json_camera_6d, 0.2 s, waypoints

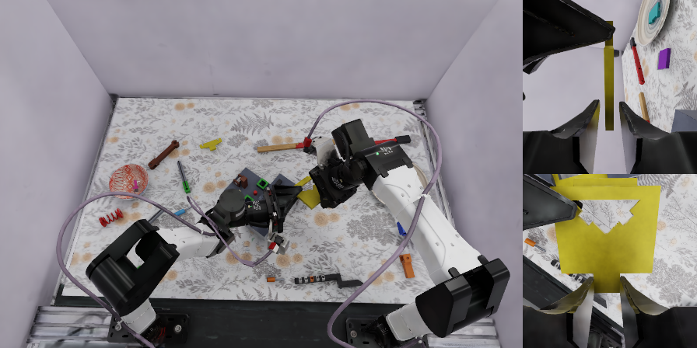R 164 63 778, -34 26 91, 76 -49 42, 26. L 93 52 801, 98 -13 13, -1 63 77, 23. Camera 909, 0 -46 -89
{"right": {"position": [0.164, 0.063, 0.778], "rotation": [-0.557, -0.830, 0.029, 0.759, -0.495, 0.423], "gripper": 0.026}, "left": {"position": [0.093, 0.052, 0.801], "rotation": [0.183, 0.762, -0.621, -0.013, 0.633, 0.774], "gripper": 0.023}}

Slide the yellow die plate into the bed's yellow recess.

{"right": {"position": [0.164, 0.062, 0.778], "rotation": [-0.558, -0.829, 0.030, 0.758, -0.494, 0.426], "gripper": 0.000}, "left": {"position": [0.083, 0.052, 0.801], "rotation": [0.188, 0.758, -0.624, -0.012, 0.637, 0.771], "gripper": 0.023}}
